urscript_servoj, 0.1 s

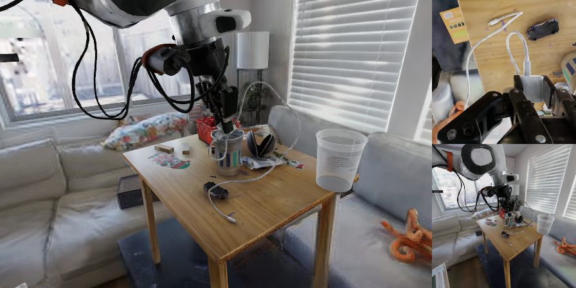R joints -8 -21 -4 -122 -3 116 7, 497 -118 208, 24 -7 -97, 30 95 0, 27. Camera 147 -463 367, 63 67 -38, 72 -69 -3
servoj([-0.1458, -0.3634, -0.0637, -2.1264, -0.0553, 2.0188, 0.1287])
rq_move(176)

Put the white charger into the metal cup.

servoj([-0.1712, -0.2151, 0.0016, -1.9360, -0.0994, 1.9613, 0.4049])
rq_move(255)
